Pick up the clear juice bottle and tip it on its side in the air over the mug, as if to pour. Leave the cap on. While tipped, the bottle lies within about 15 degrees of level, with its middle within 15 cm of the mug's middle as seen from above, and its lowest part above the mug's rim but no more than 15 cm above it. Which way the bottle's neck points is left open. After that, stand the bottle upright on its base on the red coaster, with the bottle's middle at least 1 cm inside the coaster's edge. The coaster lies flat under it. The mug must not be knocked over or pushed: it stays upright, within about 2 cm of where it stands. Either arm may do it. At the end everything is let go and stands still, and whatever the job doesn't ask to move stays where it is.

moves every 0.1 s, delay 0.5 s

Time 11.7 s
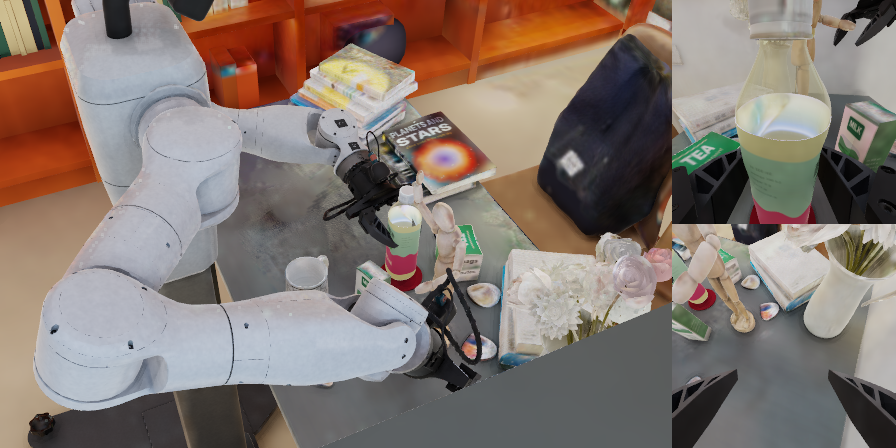C543 R536722412540582542573499432089e441641361 L533746498551529419416499446058e421712549

hold
hold
L501500501501499500533
L500500501501499500533
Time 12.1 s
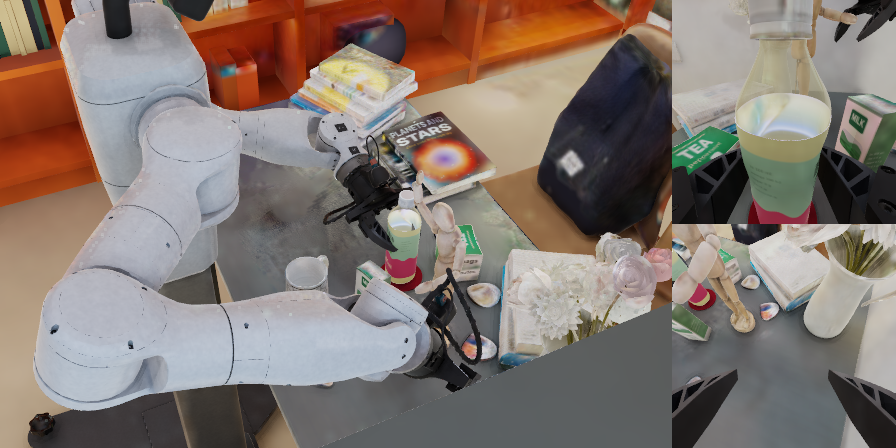C543 R536722412540582542573499432089e441641361 L533748499551529419416499446058e421712549

L499500500500500500528
L498503501500500501508
L499502501
hold
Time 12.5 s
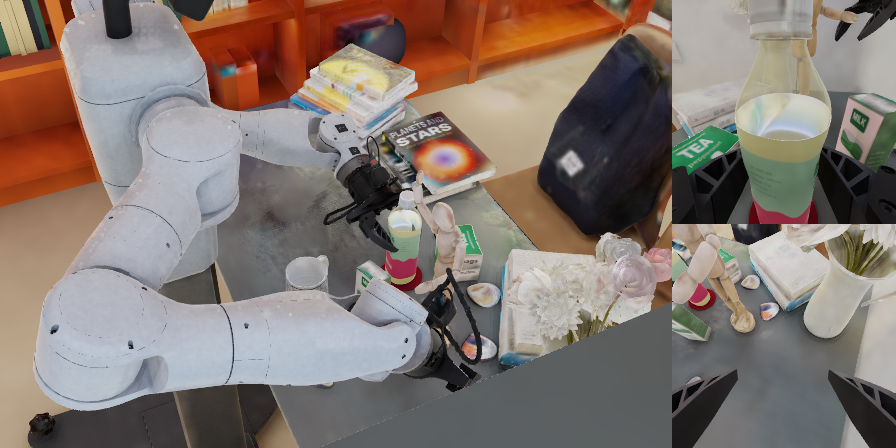C543 R536722412540582542573499432089e441641361 L533748499552530420416500446062e421712549

hold
L497499504
L495497508
L488494518
